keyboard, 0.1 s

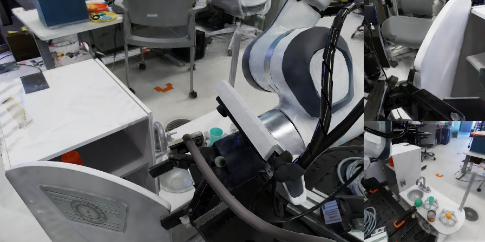R -39 328 211, -90 35 -26, -28 0 96, 88. Camera 685, 0 64 77, 100 0 0

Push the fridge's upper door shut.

> d2 w18 e1
